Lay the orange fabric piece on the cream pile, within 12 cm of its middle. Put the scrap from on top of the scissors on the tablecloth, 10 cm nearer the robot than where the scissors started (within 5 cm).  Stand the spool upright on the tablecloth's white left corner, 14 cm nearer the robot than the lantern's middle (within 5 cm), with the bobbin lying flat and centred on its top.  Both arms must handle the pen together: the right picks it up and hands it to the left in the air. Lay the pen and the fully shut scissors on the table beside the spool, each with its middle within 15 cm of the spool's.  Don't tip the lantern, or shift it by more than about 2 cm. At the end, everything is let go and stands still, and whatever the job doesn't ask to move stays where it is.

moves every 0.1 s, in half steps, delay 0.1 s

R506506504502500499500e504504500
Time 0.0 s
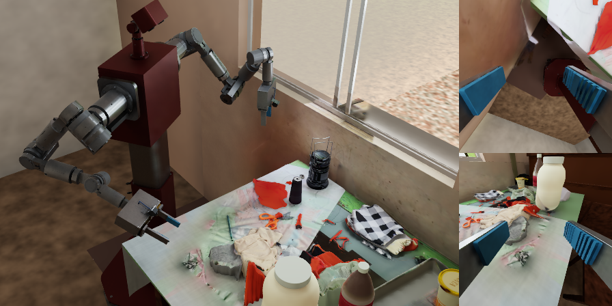C535 R456794546586538466463499407075e333758600 L542794723501600499467499405075e510765751

R523520521510498498500e515518501
R544540543516496498500e530536500
R566556569525494497500e545550500
R588564593529490498500e561560499
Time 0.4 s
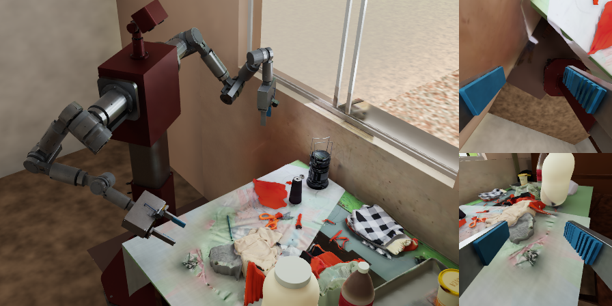C535 R462801552587540471465508407075e337763599 L542794723501600499467499405075e510765751

R608566618533486498500e578568497
R626562643533480498500e596572494
R635550663530474501500e612568491
R636538676525470505500e626562488
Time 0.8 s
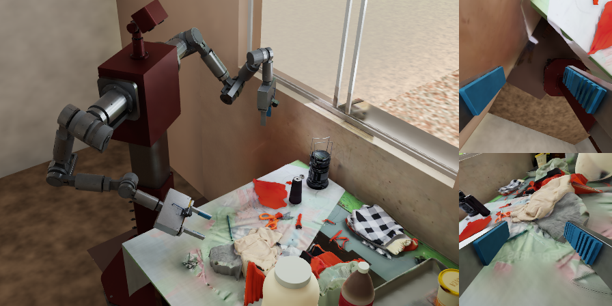C535 R485817579589546492476531408075e355777598 L542794723501600499467499405075e510765751

R631526686519466506500e636550486
R621518681511464507500e642536486
R606514665502464510500e648522484
R592512643492466514500e649506483
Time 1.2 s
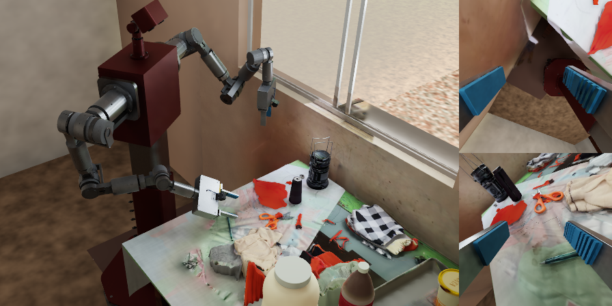C535 R513825621582553523499541409075e387786594 L542794723501600499467499405075e510765751

R577512610481470513500e642490486
R573510575474474512500e634476488
R568506539469482509500e624466488
R561502509469488507500e605460491
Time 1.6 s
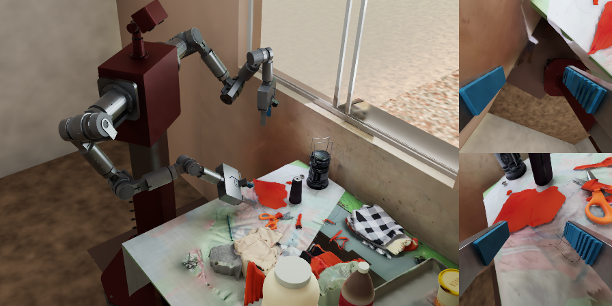C535 R527829637572564527511528405075e412784592 L542794723501600499467499405075e510765751

R561496486468494506500e594456495
R553492472470498505500e576456497
R546486468473500502500e559462499
R534484472481502501500e540472500
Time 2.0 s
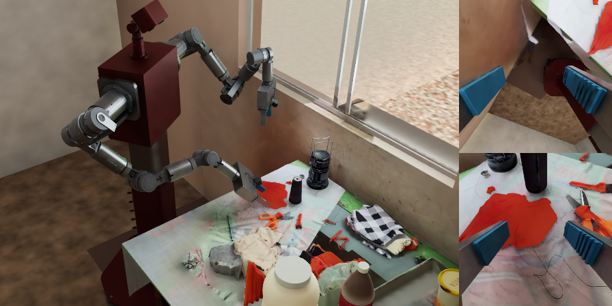C535 R539830632567573513512507401075e430776590 L542794723501600499467499405075e510765751

R520488486489500500500e522484501
R508492499e506494500
R501494504
R502496506
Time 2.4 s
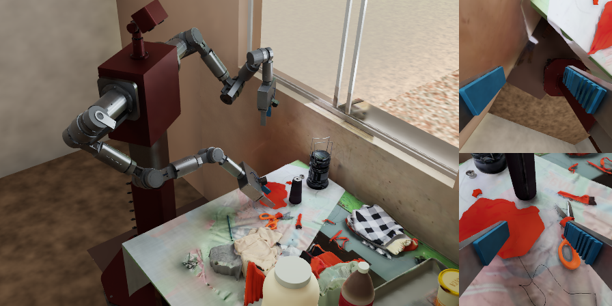C535 R542828629567574508512500401075e435773590 L542794723501600499467499405075e510765751

R502498506
R500496506
R500496506
hold
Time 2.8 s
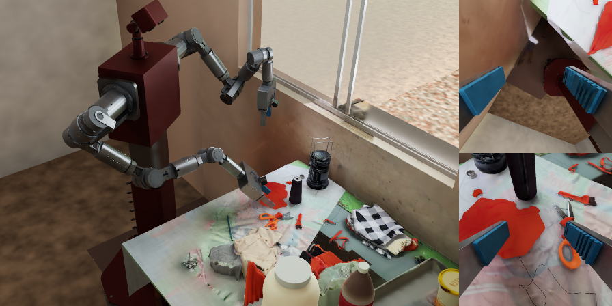C535 R542828629567574508512500401075e435773590 L542794723501600499467499405075e510765751

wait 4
R503508501500500500493
R505518502500502500493
R505520502502502499485
R503520501500500500485e512492485
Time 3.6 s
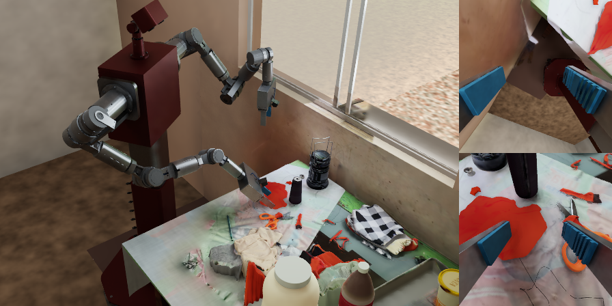C535 R543830630567574508511500401065e436772591 L542794723501600499467499405075e510765751

R500520500500500500485e515490482
R501520497500500500485
R501512497500500500485
R501508502500500500487
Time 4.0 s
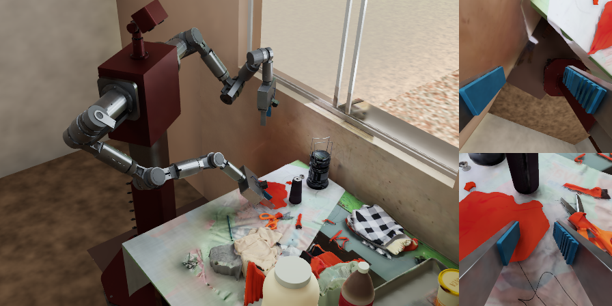C535 R543834630568573508511500401042e437771589 L542794723501600499467499405075e510765751

R500512500500500500493
R500508500e512492485
R500504500500500500485e513492484
R499502498498498501493
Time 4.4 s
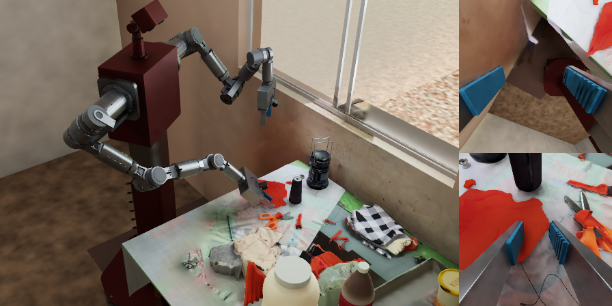C535 R543835631568573509511501401025e438770589 L542794723501600499467499405075e510765751

R499500498498500501485
R500500500500500500493
R500500500500500500489
R500500500500500500490
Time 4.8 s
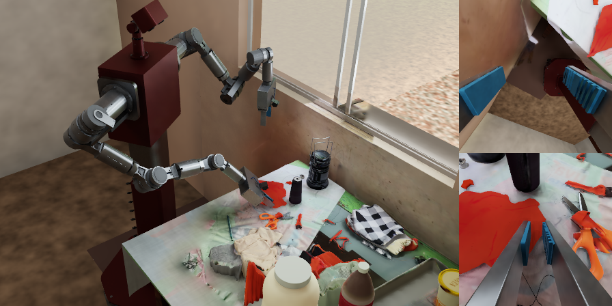C535 R543835630568573508511500401012e439770588 L542794723501600499467499405075e510765751

R500500500500500500492
R500500500500500500495
R500500500500500500495
R500488500
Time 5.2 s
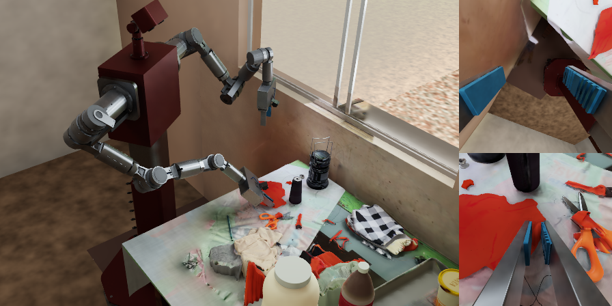C535 R543835630568573508511500401012e439770588 L542794723501600499467499405075e510765751

R500476500
R500482500
R500480500
R500474500e517488477
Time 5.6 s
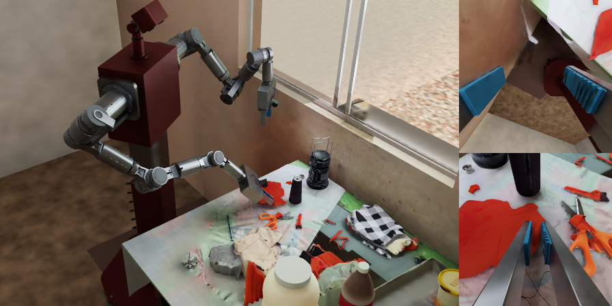C535 R543832631568573508512500401012e440769587 L542794723501600499467499405075e510765751

R501482497e519486476
R500494496
hold
hold
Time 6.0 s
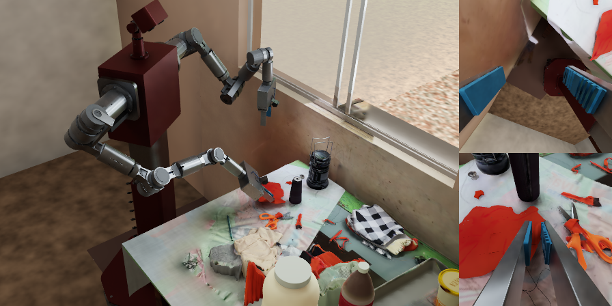C535 R543829631568573508512500401012e442768584 L542794723501600499467499405075e510765751

hold
R503486497e503496497
R508452493502502499490e512488487
R512412487e523478475
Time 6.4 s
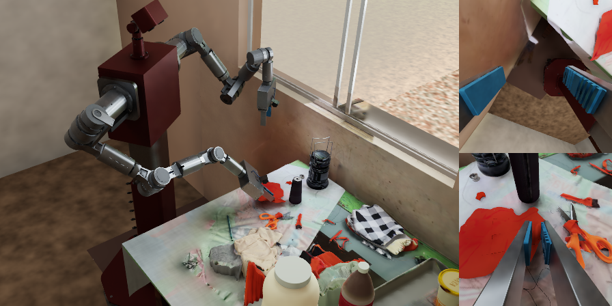C535 R543826630568573508511501401012e443767582 L542794723501600499467499405075e510765751

R511380483502500499490e528470466
R501358480503498497490e530464459
R488354479500496496490e530462459
R480368480499494496490e525462465
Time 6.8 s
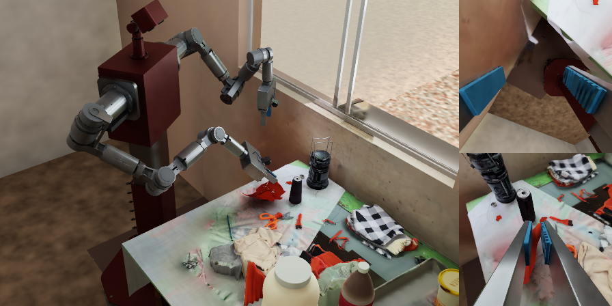C535 R544799627569572510512502401012e448761576 L542794723501600499467499405075e510765751

R479394482497492497490e519468472
R484438487497494499490e511480483
R496474495e504492494
R499496498
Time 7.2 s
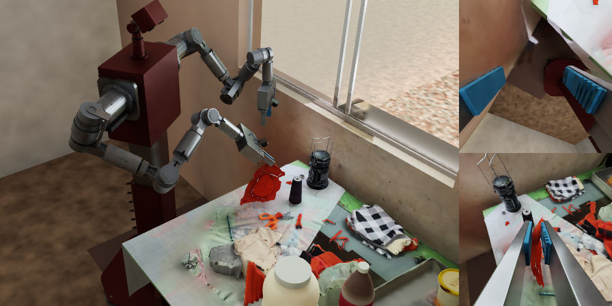C535 R541780624569571512517501401011e452755570 L542794723501600499467499405075e510765751

hold
hold
hold
hold
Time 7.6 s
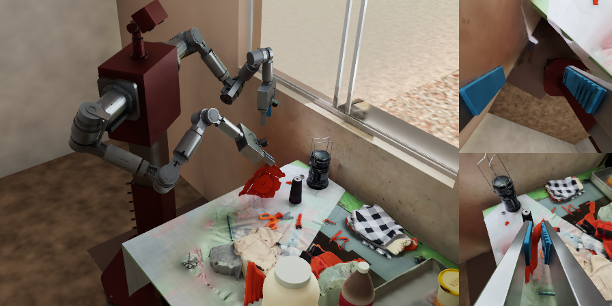C535 R541780624569571512517501401011e451755570 L542794723501600499467499405075e510765751

R503510467501506502490e494508489
R502536384502518510490e471528457
R488570289502532516490e444546423
R460588227503540520490e419556402
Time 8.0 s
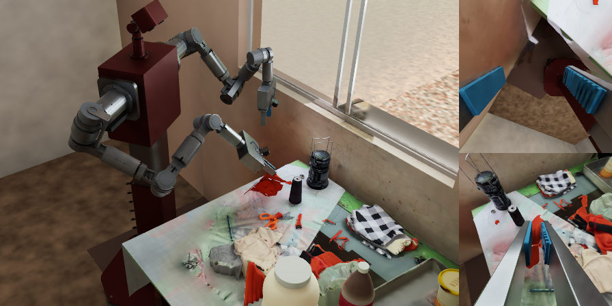C535 R541785607567574507508502400011e447759564 L542794723501600499467499405075e510765751

R431588210501542521490e404550403
R417570253498536518490e411536422
R438542344498524511490e442518453
R473516440500510504490e476506481
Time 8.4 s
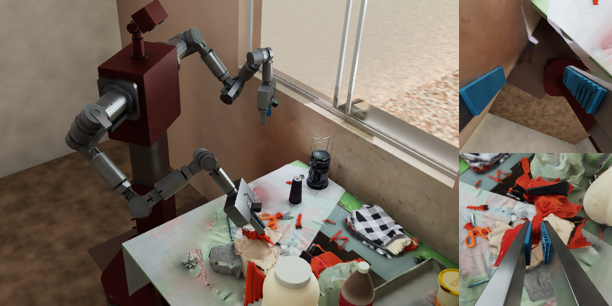C535 R527801552555583489480501402011e431768546 L542794723501600499467499405075e510765751

R494502489
hold
hold
hold
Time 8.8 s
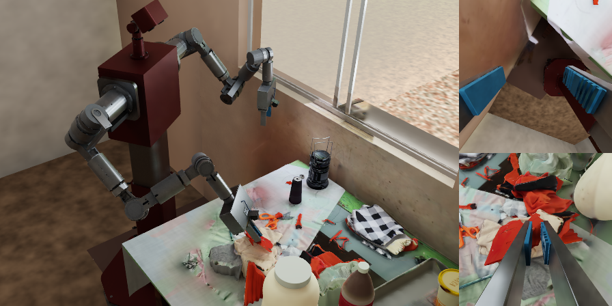C535 R525802548554583488477500403011e428768544 L542794723501600499467499405075e510765751

hold
R500510494
R498520488
R495524487
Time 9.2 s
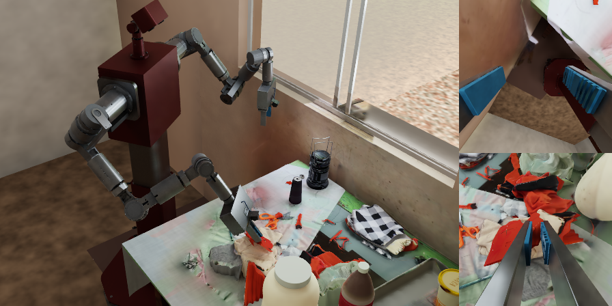C535 R525804547555583488478501402011e427769544 L542794723501600499467499405075e510765751

R495524487
R494524485
R494522485e484496480
R497522486e485494478
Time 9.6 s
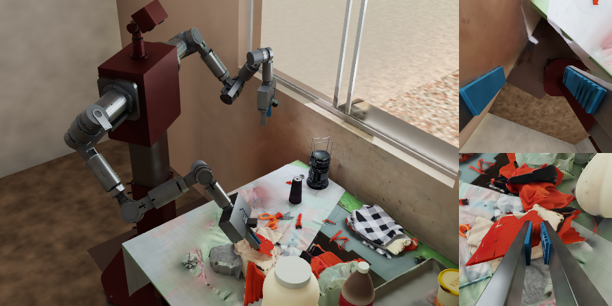C535 R524809545554583488478501402011e424770543 L542794723501600499467499405075e510765751

R497522486
R495520487
R497514491
R499506496500500500520
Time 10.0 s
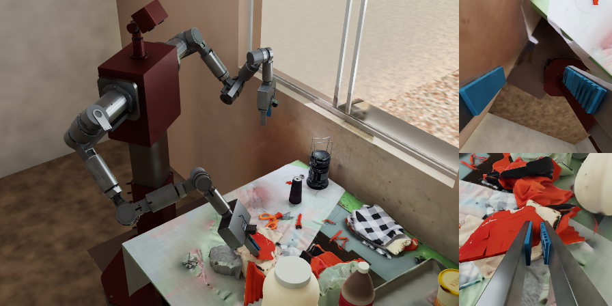C535 R523813542555583488478501402011e422770541 L542794723501600499467499405075e510765751

R500502500500500500520
R500500500500500500508
hold
hold
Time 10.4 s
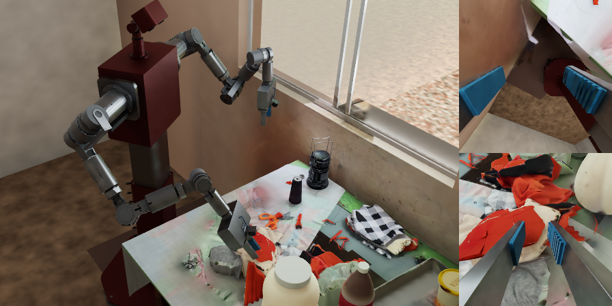C535 R523814541555583488478501402030e421770541 L542794723501600499467499405075e510765751

hold
R500488500500500500515
R500476500500500500515
R500474500e506484483
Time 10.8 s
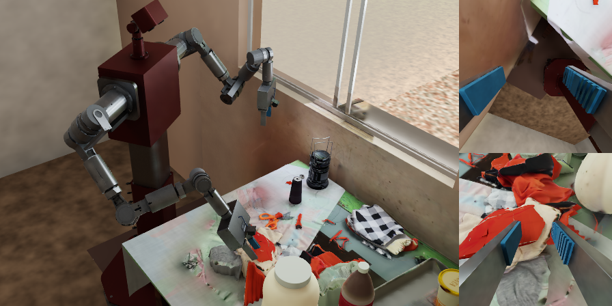C535 R523813542554583488478501402042e422769540 L542794723501600499467499405075e510765751

R500480500e504484482
R499480498
R499474498
R499472498
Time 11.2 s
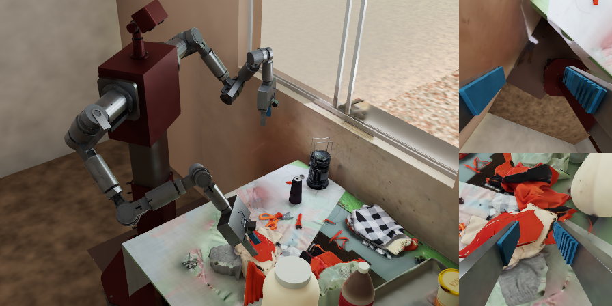C535 R523808542554583488478500402044e423767538 L542794723501600499467499405075e510765751

R502480499
R502492499
hold
hold
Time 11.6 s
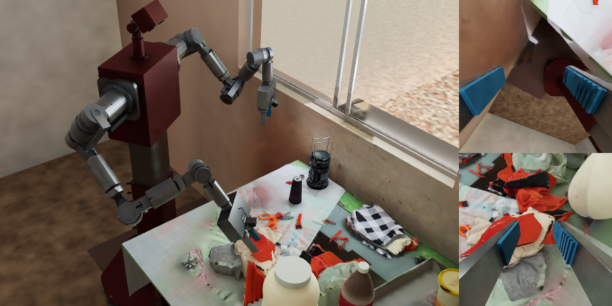C535 R523804541554583488478500402044e424766537 L542794723501600499467499405075e510765751

hold
L503502490e500500496
L511508466496502500500e503498486
L522514434491506499500e505496475
L534520406489506498500e507492461
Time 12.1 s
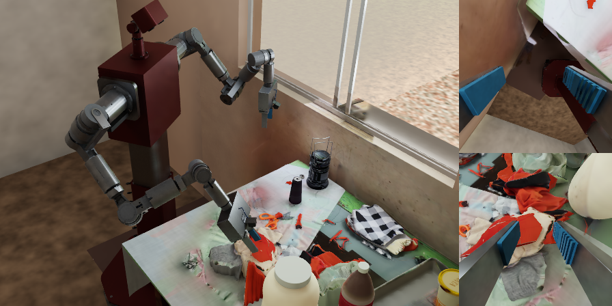C535 R523804541554583488478500402044e424766537 L543795718501600497467497406075e510764749

L540524383488508496500e509488450
L542526367486510492500e509484443
L543528356488512490500e507480438
L543526352490516485500e507476431
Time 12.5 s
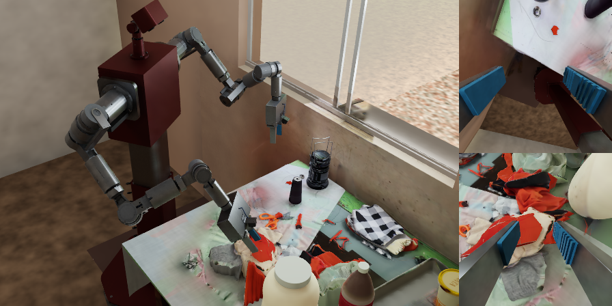C535 R523804541554583488478500402044e424766537 L552801692505599487460490409075e512761738

L542522354491516482500e502472431
L540518359492516479500e501470434
L537514371494518477500e499468439
L533506381495520476500e495468442
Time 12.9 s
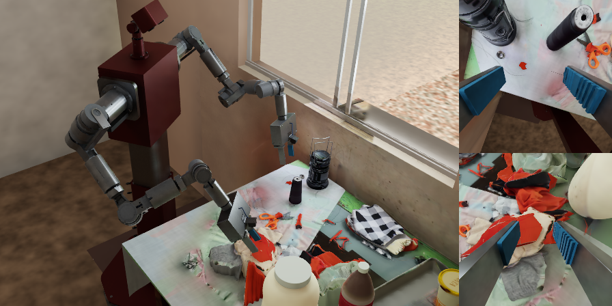C535 R523804541554583488478500402044e424766537 L562806657518596479446491416075e512755722

L525502401496518478500e494472449
L522500421497514480500e494476462
L514496439498512484500e495480470
L509496467499506492500e497488482
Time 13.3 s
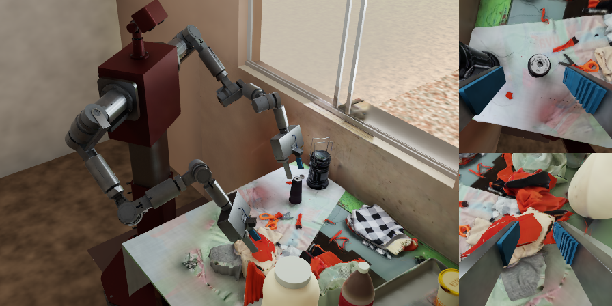C535 R523804541554583488478500402044e424766537 L566806641529592474437498422075e512750714

L502498489e499496492
hold
hold
hold
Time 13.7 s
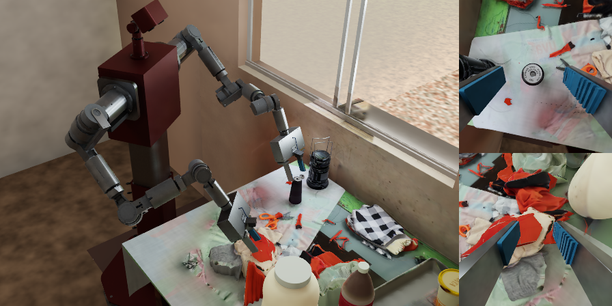C535 R523804541554583488478500402044e424766537 L567806638531591474436499423075e511749712

hold
L504512499500500500495
L506522498500502500495
L504520499500502500491
L504520499500500500492
L502524499e509494507
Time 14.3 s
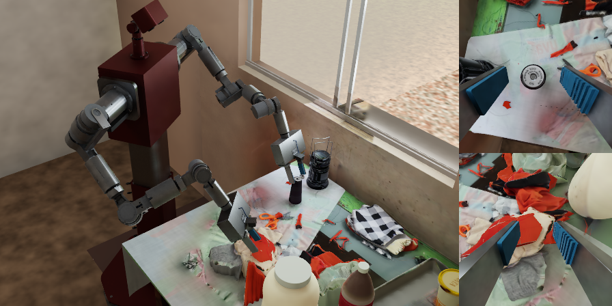C535 R523804541554583488478500402044e424766537 L568809638531591473435499424066e511749712

L502520499e510492509
L502518499
L500518500
L500518500
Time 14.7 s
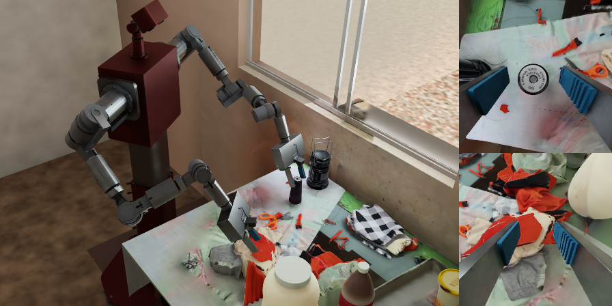C535 R523804541554583488478500402044e424766537 L568814637530591473435499424064e512748712

L500516500
L499514498
L500512500
L500506500500500500495
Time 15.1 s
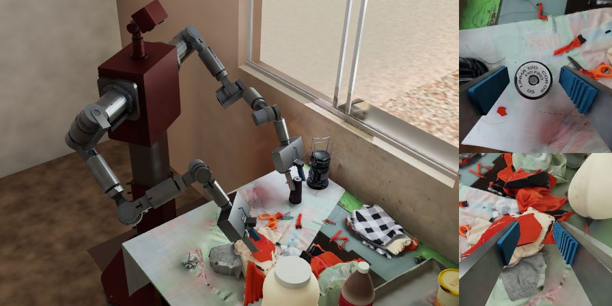C535 R523804541554583488478500402044e424766537 L569817637530591473435499424064e511749712

L500502500500500500495
L500500500500500500491
L500500500500500500491
L500500500500500500491
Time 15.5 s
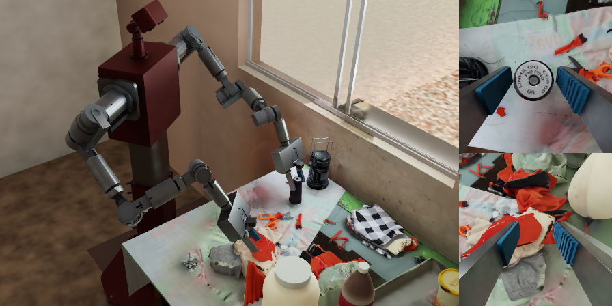C535 R523804541554583488478500402044e424766537 L569818637530591473435499424055e511749712

L500500500500500500491
L500500500500500500491
L500500500500500500491
L500500500500500500491
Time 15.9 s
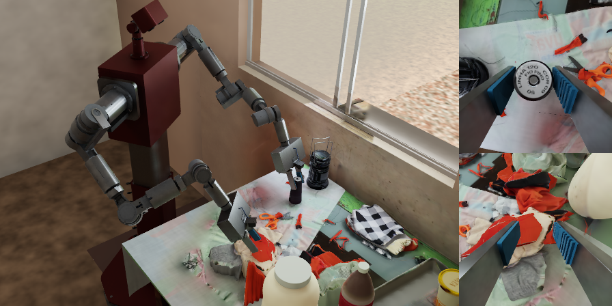C535 R523804541554583488478500402044e424766537 L569818637530591473435499424043e511749712

L500500500500500500491
L500500500500500500495
L500500500500500500495
L500488500500500500495
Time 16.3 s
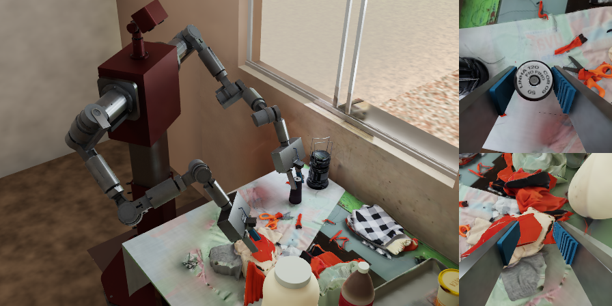C535 R523804541554583488478500402044e424766537 L569818637530591473435499424041e511749712

L500476500500500500506
L500482500
L500482500
L500476500e511486507
